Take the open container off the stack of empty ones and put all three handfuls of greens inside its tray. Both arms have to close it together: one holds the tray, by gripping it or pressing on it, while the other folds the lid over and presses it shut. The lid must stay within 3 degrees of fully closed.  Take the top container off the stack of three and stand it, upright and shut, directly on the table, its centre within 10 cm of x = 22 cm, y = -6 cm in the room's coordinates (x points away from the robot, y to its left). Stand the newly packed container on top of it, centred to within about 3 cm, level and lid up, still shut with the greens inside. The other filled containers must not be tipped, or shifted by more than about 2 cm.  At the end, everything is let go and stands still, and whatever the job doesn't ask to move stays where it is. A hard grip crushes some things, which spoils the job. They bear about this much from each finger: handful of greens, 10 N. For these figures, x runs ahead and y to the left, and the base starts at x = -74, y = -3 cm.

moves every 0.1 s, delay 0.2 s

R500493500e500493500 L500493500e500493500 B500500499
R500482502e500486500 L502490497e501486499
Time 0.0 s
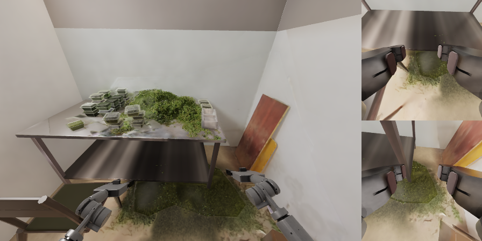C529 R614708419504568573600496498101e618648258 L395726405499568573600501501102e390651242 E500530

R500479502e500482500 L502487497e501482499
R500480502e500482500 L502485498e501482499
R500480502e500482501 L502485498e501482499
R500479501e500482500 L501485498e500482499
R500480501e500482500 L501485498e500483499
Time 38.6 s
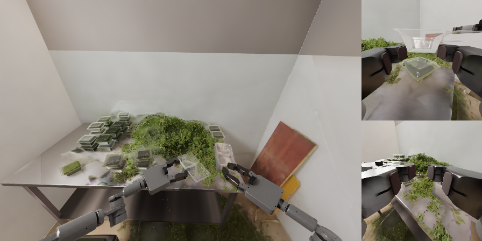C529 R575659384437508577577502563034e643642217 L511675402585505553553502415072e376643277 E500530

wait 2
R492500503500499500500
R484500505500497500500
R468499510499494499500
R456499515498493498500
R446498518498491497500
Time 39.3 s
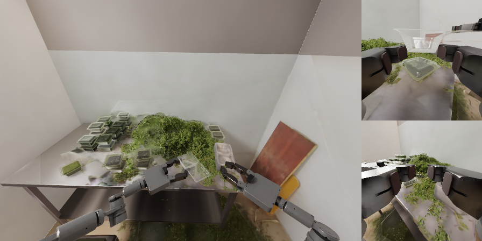C529 R570659386434508575575502566034e644642222 L511675402585505553553502415072e376643277 E500530

R439498520498490497500
R436497522499490497500
R436496521499490497500
R443498520498491496500e499488560
R448501521497492495500e498484560
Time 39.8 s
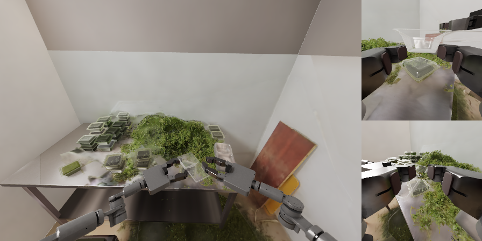C529 R540659395423514562563502578034e645641247 L511675402585505553553502415072e376643277 E500530

R458506519496495493500
R467509519495498491500
R475509514496499492500
R483507511497499493500
R491504506498499496500
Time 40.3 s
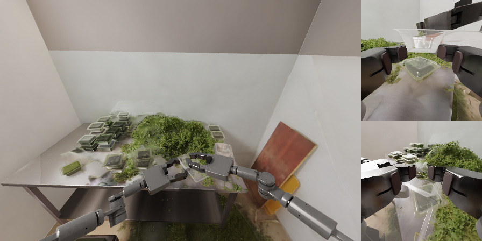C529 R516661405419527553555503583034e644633274 L511675402585505553553502415072e376643277 E500530

R499499502
hold
hold
hold
hold
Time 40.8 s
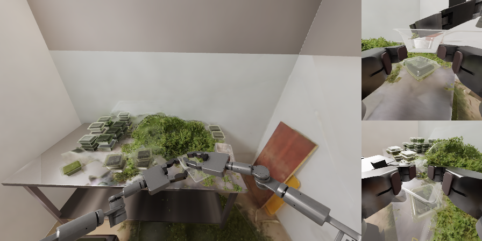C529 R513663408421533552555501584034e645629282 L511676402585505553553502415072e376643277 E500530

R500499500500500500515
R500499500500500500515
R500499500500500500510
R500497500500500500506
R505494496501500502500
R511491493503500503500
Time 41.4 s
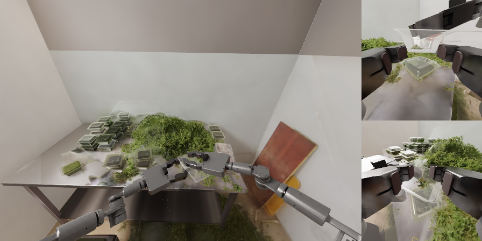C529 R513663408421533551555501584053e645629280 L511676402585505553553502415072e376643277 E500530

R526490486503502505500
R538486481504503507500
R549493479502505504506
R559499478500507502505
R562504478500508500505
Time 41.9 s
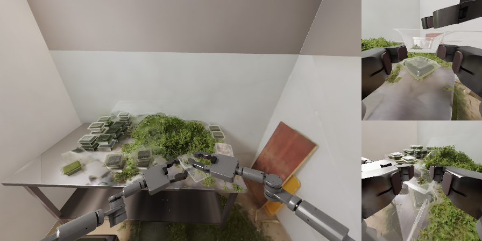C529 R525657401420524555557500582055e650634266 L511676402585505553553502415072e376643277 E500530

R563504479500509500505
R562504478499509500505
R562504478499509500507e519486448
R562503479500508500505
R561504478499508500505
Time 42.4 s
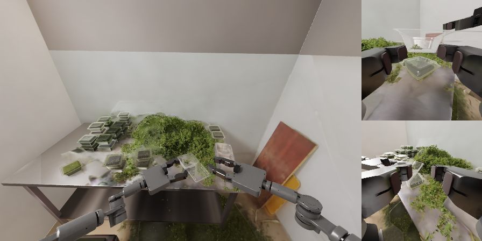C529 R558657390429523567569501572065e661631238 L511676402585505553553502415072e376643277 E500530

R562507478499510500505
R562508479500510500500
R555518482500513500507
R549527485499517500506
R529539491499519501515
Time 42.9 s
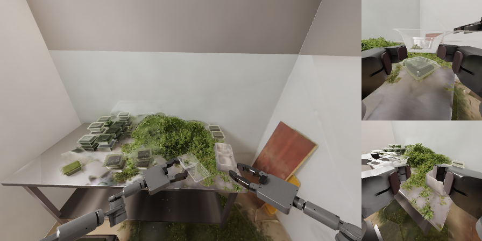C530 R591660380443523579581500559075e660627212 L511676402585505553553502415072e376643277 E500530

R513550496500521501513
R501550499499520502514
R499548502499519503509e399524490
R497534502500511502500
R497521501500504502500
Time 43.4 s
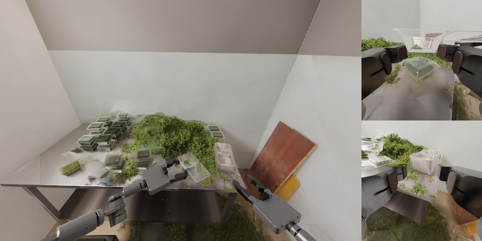C530 R602683376473523594596499528098e626639194 L511676402585505553553502415072e376643277 E500530

R500509501
R500503500
hold
hold
hold
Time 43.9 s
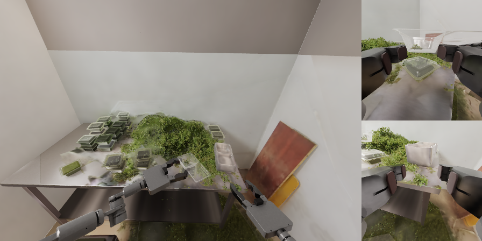C530 R602692376480523595598501521101e606642195 L511676402585505553553502415072e376643277 E500530

R500502501502502500492
R499504501504505500492
R498508502507509502483
R497510503509511502482
R496511503508510503500
R497511502506507503489
R498512501503504502491
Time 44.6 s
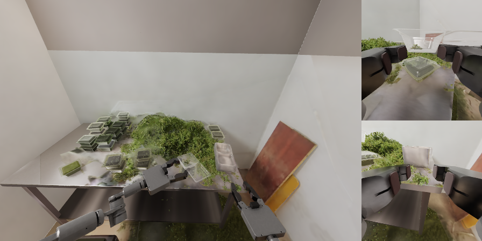C530 R601695377492512599600499509074e583644200 L511676402585505553553502415072e376643277 E500530

R500509501
R500507500
R500506500e494501507
R500504500e494500506
R501502500
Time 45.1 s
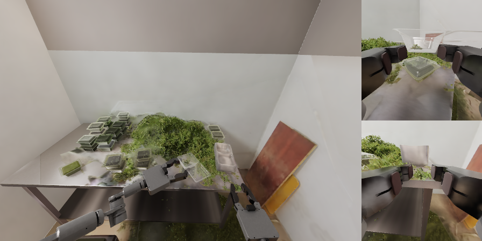C530 R600699378497506600600501503063e575644207 L511676402585505553553502415072e376643277 E500530

R500502499
hold
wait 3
R500499498
R501496496
R501497496500500500495
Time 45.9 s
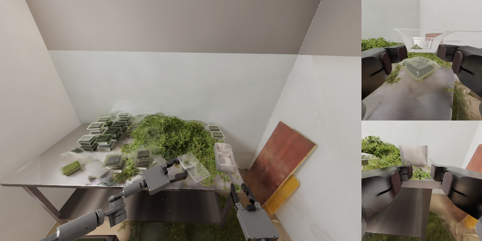C529 R601699378497506600600501503063e573644208 L511676402585505553553502415072e376643277 E500530

R501499498500500500495
R500500500500500500494
R500500501500500500494
R500499501500500500493
R500499501500500500495
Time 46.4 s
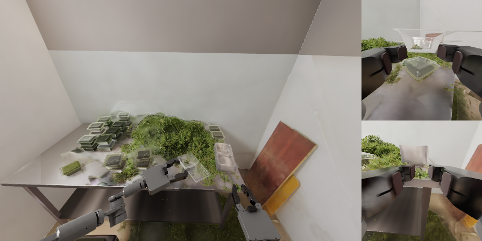C529 R601699376497507600600501503048e573644207 L511676402585505553553502415072e376643277 E500530

R500500502500500500495
R500500502500500500495
R500499501500500500507
R500499501
R500492501
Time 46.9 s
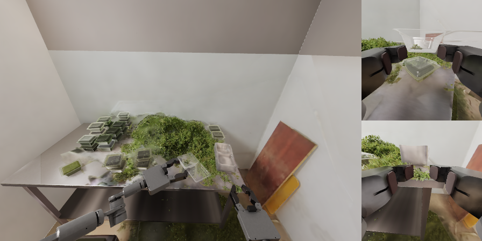C529 R601699377497507600600501503033e574644207 L511676402585505553553502415072e376643277 E500530

R500485500
R500472500500495500505
R500463500500490500500
R501458499500483499500
R500459499500478499500
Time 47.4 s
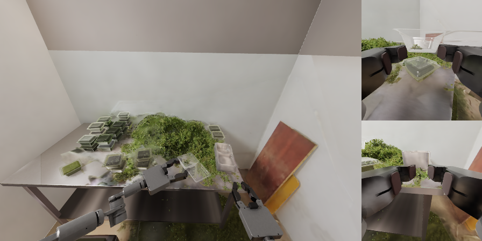C530 R597688374492507599600502508034e577641200 L507674398585505553553502415072e372642273 E500530

R501458499500475497500
R503456499500473497500
R503461500501476497500
R505466502501480498500
R502476501500486499500
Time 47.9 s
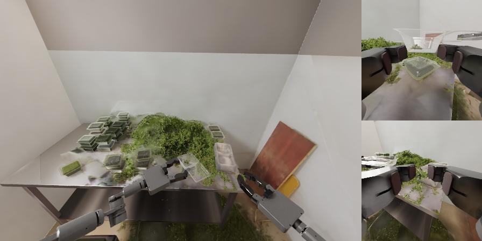C530 R596666373452507587587502548034e626640199 L507674398585505553553502415072e372642273 E500530

R503484502500491498500
R502492501500496499500
R502497501
R500500501
hold
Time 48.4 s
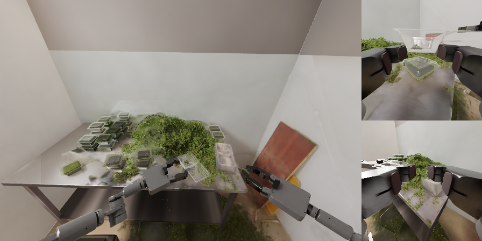C529 R602658377436507577577501564034e651637214 L511676402585505553553502415072e376643277 E500530

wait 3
R492500503500499500500
R485499505
R471499510499497500500
R458498514499495499500
R447497518499493498500
R440497520499493498500
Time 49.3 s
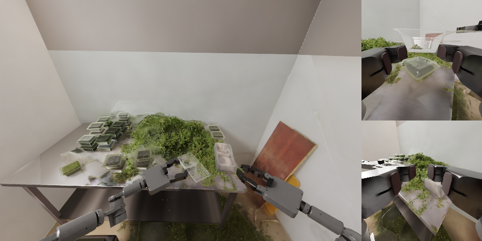C529 R593658380434509575575502566034e650638219 L511676402585505553553502415072e376643277 E500530

R438496521499493498500
R438496521499493498500e501501542
R439496522499493498500e500499545
R438498521499492498500
R439497521499493498500
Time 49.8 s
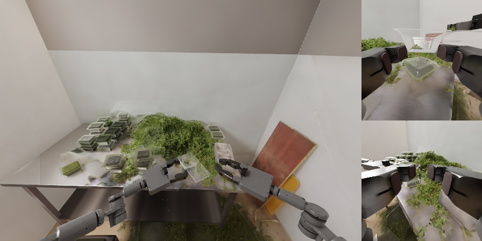C529 R561658391425513565566501575034e649640237 L511676402585505553553502415072e376643277 E500530

R438496522499493498500
R444498521498494497500
R451501520497495496500
R460505518497497494500
R467509518496498492500
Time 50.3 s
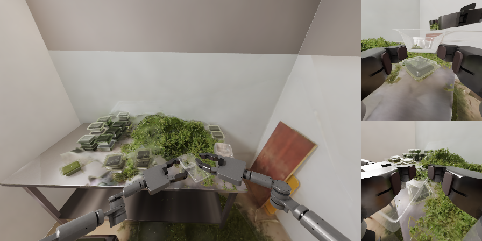C529 R531658402419519555557502582034e644638262 L511676402585505553553502415072e376643277 E500530

R476508514496499492500e506477538
R484505511497500494500e507478530
R493504505499499496500
R498501501
hold
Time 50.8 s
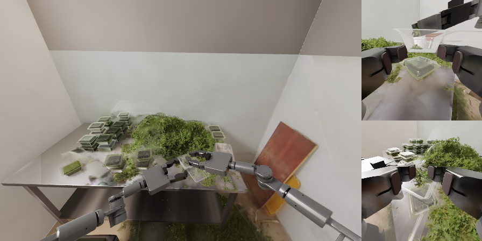C529 R517662409420532552555502584034e644630280 L511676402585505553553502415072e376643277 E500530

hold
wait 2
R500499500500500500516
R500499500500500500516
R500498500500500500510
R500497500500500500505
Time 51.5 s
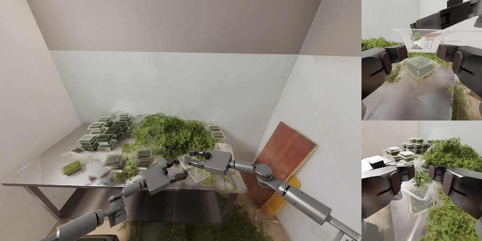C529 R517662410421532551555501584046e645629281 L511676402585505553553502415072e376643277 E500530

R506494497501501502500
R511492493502500504500
R525490487503501505500
R536486484504502506500
R550494485502504504509
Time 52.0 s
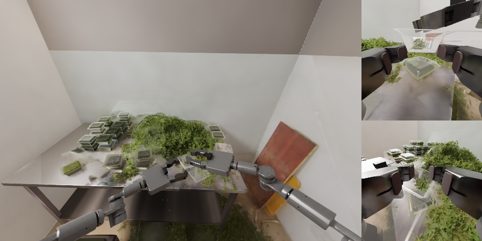C529 R520659408420529552555500584052e646631276 L511676402585505553553502415072e376643277 E500530

R560500488500506502507
R563503488500507501508
R564504489500507500507
R564508489499507500507e522491461
R564509489500508500505
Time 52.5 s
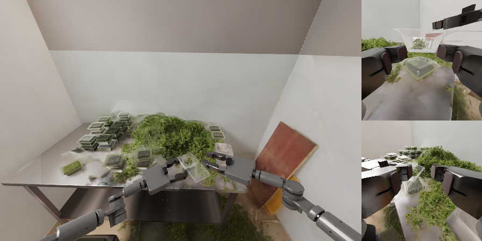C529 R549657400424523561562501578065e655634255 L511676402585505553553502415072e376643277 E500530

R554520491500510500510
R548529492499511500508
R529541496499511500516
R513550500500512501513
R501551500499511501513
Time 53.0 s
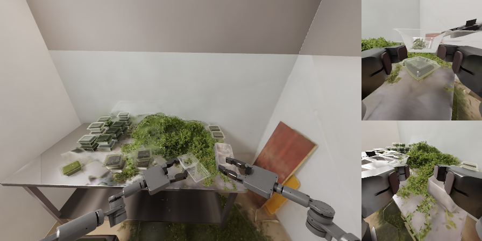C529 R578667396435523573575500566083e658634235 L511676402585505553553502415072e376643277 E500530

R495546500499509501509e458521485
R496533500500505501500
R498523500499502502500
R500510501
R501502500
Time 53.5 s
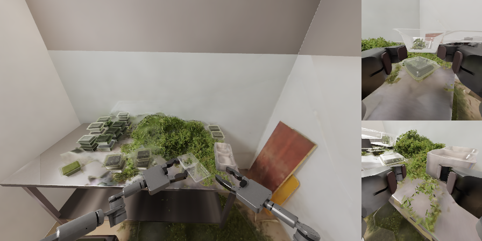C529 R579690396446523581584501555100e640644226 L511676402585505553553502415072e376643277 E500530

hold
hold
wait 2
R502503501503500502484
R504508501506500504484
R505514502508501506484
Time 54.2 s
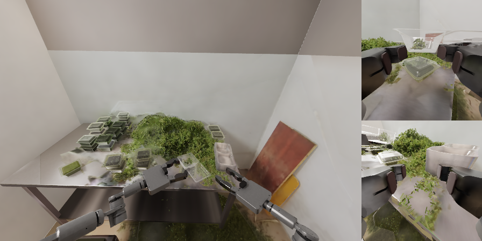C529 R579691396446522582584501555088e637646227 L511676402585505553553502415072e376643277 E500530

R505515503509501507478
R503513502505501505505
R501511502
R500508501
R500507500
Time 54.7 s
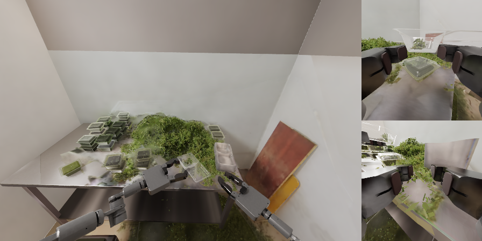C529 R581698396446508584584501554062e625651233 L511676402585505553553502415072e376643277 E500530

R500505500
hold
hold
hold
hold
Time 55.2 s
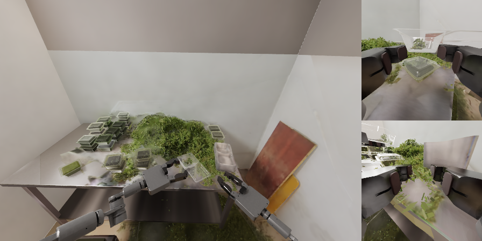C529 R581699397446506584584502554063e624651235 L511676402585505553553502415072e376643277 E500530

hold
hold
R501502500
R501504500
R500503500
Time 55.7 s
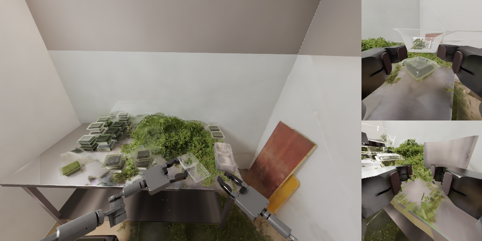C529 R581699397446506584584502554063e624651235 L511676402585505553553502415072e376643277 E500530

hold
R500502500
R500502500
R500502499
R501502499
R501502500
R500502499
hold
R500502499
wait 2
R500502500
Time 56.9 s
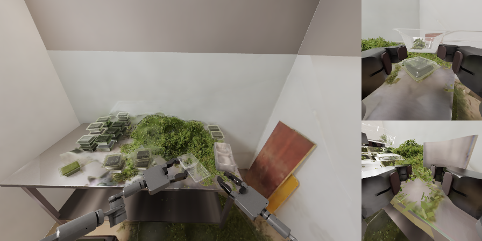C529 R581699397446506584584502554063e623651236 L511676402585505553553502415072e376643277 E500530

R500500500500500499494
R501499500500500499494
R501500500500500499496
R501501500500500500492
R500501501500500500494
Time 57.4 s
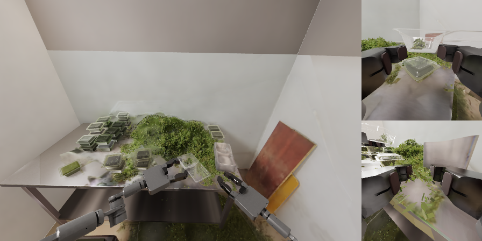C529 R580699397446506584584502554052e624651235 L511676402585505553553502415072e376643277 E500530

hold
R500500501500500499496
R499501501500500499494
R500500501500500500509
hold
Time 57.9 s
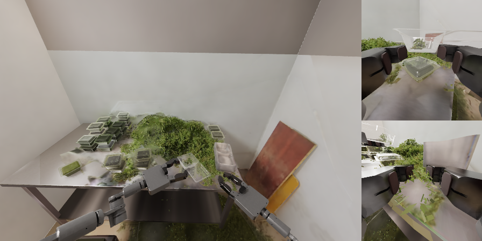C529 R580699398446507584584502554033e624651235 L511676402585505553553502415072e376643277 E500530

R500493500
R500486500
R500471500500499500500
R500458499501498500500
R500448498501495499500
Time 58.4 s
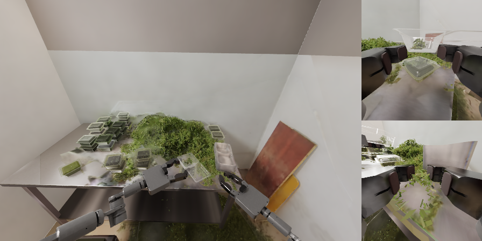C529 R581695398446507584584502554034e626650234 L511676402585505553553502415072e376643277 E500530

R500441499500493499500
R501444500500494499500
R500452499500495499500
R500467499501496499500
R501478500501497499500
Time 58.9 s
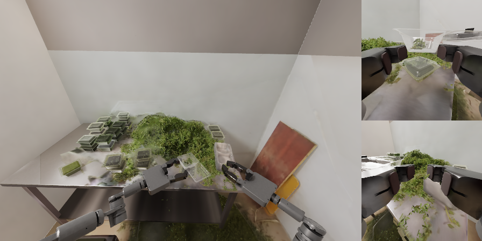C529 R581667398439507579579503561034e641644231 L511676402585505553553502415072e376643277 E500530

R501491500
R500498500
hold
hold
hold
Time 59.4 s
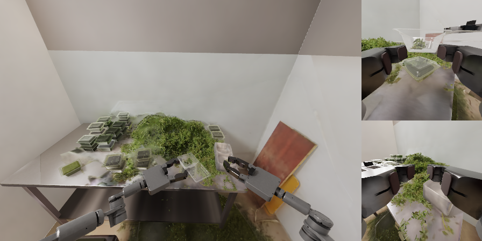C529 R581660398436507577577501564034e648641232 L511676402585505553553502415072e376643277 E500530

R492499500500499500500
R484499500499498499500
R468498499499495499500
R455497499499493498500
R444496500498491497500
R437495499498490498500
R436495500498490497500
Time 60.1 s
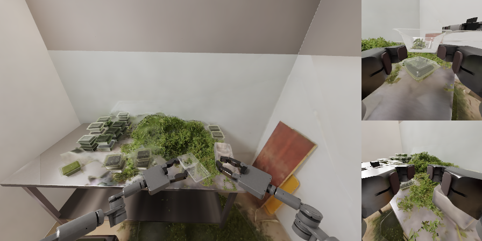C529 R565659398430510571571502570034e648641238 L511676402585505553553502415072e376643277 E500530

R434495500498489497500e502491542
R440497502498491496500
R447501505497493495500
R457503510496495493500
R465509514495497491500
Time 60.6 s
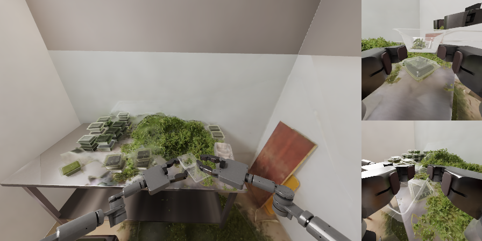C529 R532658398420518557558502582034e649637258 L511676402585505553553502415072e376643277 E500530

R476508513496498492500
R484506511497499493500
R493503506499500496500
R499499502
hold
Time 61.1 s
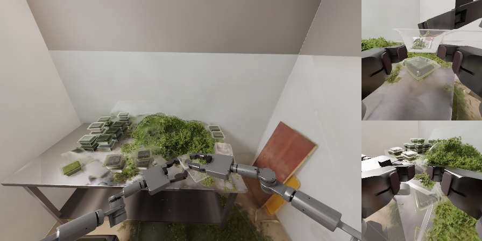C529 R517662404421532551555502584034e650627278 L511676402585505553553502415072e376643277 E500530

hold
hold
R500500500500500500515
R500499500500500500515
R500498500500500500510
R500498500500500500506
